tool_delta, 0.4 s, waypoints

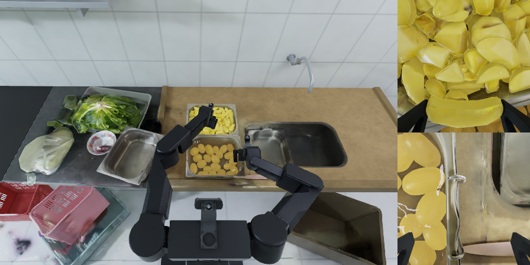R 272 1066 553, 1 95 31, 100 -1 0, 100. L 58 1032 749, 5 98 17, 95 0 -32, 74. Camera 1352, 1 83 56, 100 -1 0

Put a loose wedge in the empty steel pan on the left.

R500500500500500500499 L422378472498500500498
